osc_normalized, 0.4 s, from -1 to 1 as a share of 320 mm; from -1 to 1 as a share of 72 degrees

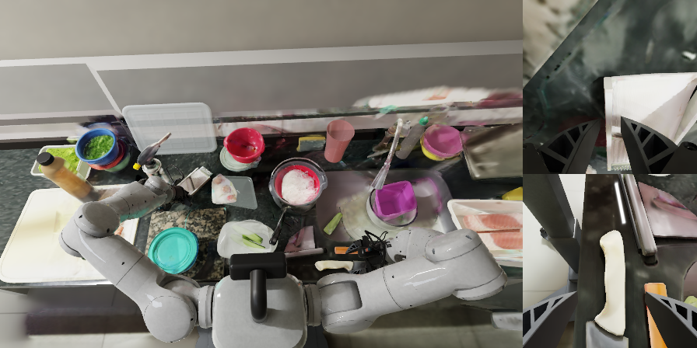R 171 -340 75, 2 58 -82, 100 -2 1, 63. L 492 309 27, 40 -26 -88, 64 77 6, 30. Camera -86 -5 1136, 52 -1 -85, -2 -100 0

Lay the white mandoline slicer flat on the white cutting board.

[0.000, 0.000, 0.000, 0.000, 0.000, 0.000, -0.43, 0.005, -0.001, -0.009, 0.000, 0.000, 0.000, 0.43]
